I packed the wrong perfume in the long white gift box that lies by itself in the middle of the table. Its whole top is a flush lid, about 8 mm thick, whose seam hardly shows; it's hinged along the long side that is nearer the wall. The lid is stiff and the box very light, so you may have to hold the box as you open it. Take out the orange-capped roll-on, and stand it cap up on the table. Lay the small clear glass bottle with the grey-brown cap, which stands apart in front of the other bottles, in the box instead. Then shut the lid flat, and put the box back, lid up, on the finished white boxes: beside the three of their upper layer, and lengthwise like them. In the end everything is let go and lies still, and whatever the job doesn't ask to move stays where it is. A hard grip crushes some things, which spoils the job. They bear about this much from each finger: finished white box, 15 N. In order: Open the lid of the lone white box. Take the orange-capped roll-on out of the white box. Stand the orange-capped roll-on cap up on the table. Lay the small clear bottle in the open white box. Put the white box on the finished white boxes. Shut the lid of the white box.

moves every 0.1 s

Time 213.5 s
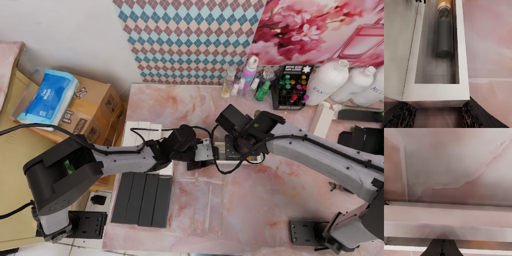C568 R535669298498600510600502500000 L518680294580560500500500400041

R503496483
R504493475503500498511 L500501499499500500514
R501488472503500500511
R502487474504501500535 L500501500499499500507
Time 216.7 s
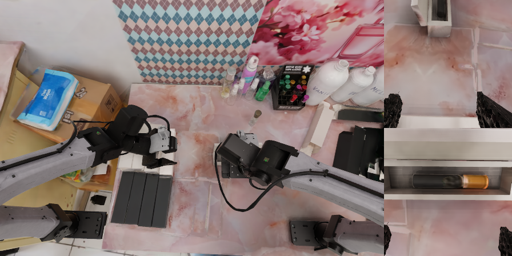C568 R536665283500598519600500500094 L485658293576565495500493400065

L503476507507500492500
L503478507506500493500
L504485506505500494500
L503492504503500496500
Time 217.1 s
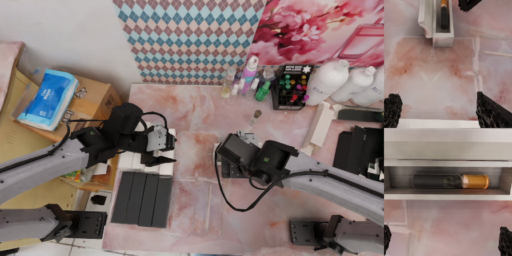C568 R536665283500598519600500500094 L485653294579561498500497400065

L502496503502500498500
L501498502
hold
hold
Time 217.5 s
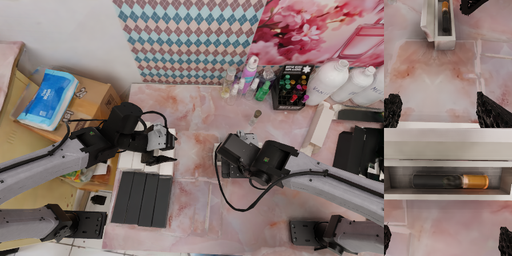C568 R536665283500598518600500500094 L485653294580560499500498400065

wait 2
R501505511494500500500
R503510521488499500500
R501509520488498500500
R502510520487498500500
R501509513486496500500
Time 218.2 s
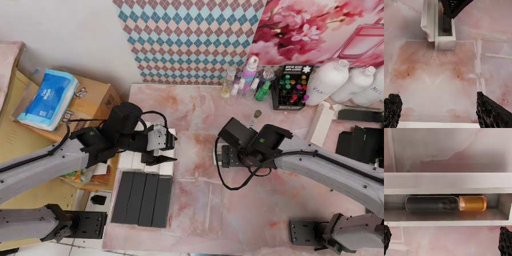C568 R537668290500599510600500499094 L485653294580560499500498400065

R500507509488496500500
R502510505490497500500
R503511500492497500500
R501509499493498500500
